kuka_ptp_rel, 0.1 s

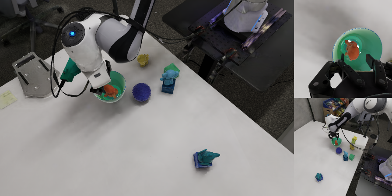R joints -37 59 28 -83 -37 126 -113, 652 -192 107, -12 -6 -99, -87 -48 13, 60. Camera 805 234 826, -30 -33 -90, -73 69 -1

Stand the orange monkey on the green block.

PTP_REL {A1 0.23, A2 1.12, A3 -0.53, A4 0.36, A5 -0.38, A6 0.82, A7 0.11}
